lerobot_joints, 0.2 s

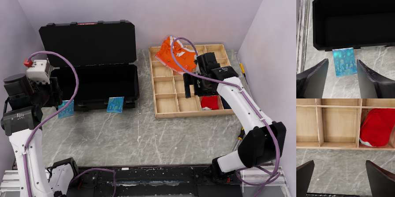R joints 15 84 76 -55 4 9, 312 -228 176, 46 4 -89, 10 -100 0, 89. L joints 18 50 65 -48 15 9, 255 343 285, 85 -1 -52, -1 -100 1, 49. Camera -180 16 949, 52 -3 -85, -2 -100 2
{"right_j1.pos": 15.2, "right_j2.pos": 83.5, "right_j3.pos": 75.9, "right_j4.pos": -55.4, "right_j5.pos": 4.4, "right_j6.pos": 8.8, "right_grip.pos": 100, "left_j1.pos": 17.6, "left_j2.pos": 49.9, "left_j3.pos": 65.3, "left_j4.pos": -48.2, "left_j5.pos": 15.5, "left_j6.pos": 9.3, "left_grip.pos": 56}

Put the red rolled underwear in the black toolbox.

{"right_j1.pos": 1.1, "right_j2.pos": 95.6, "right_j3.pos": 86.3, "right_j4.pos": -62.3, "right_j5.pos": -2.4, "right_j6.pos": -3.4, "right_grip.pos": 100, "left_j1.pos": 16.9, "left_j2.pos": 49.8, "left_j3.pos": 65.3, "left_j4.pos": -45.5, "left_j5.pos": 14.9, "left_j6.pos": 9.1, "left_grip.pos": 56}
